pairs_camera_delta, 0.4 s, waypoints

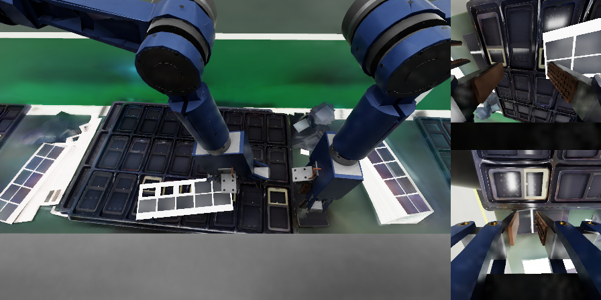R 174 103 465, 1 54 84, 10 -84 54, 25. L 39 75 480, 28 47 83, -96 6 29, 64. Base. Head 0 57. Camera 533, -1 -55 -84

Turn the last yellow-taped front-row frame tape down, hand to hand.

R: position x=-40 y=+7 z=+11 rotation rx=+0.2 ry=-0.1 rz=-0.1 grip=+1 | L: position x=-43 y=-20 z=+0 rotation rx=-10.5 ry=+17.1 rz=-9.7 grip=+2 | base forward=+0 left=+0 turn_left=+0.0
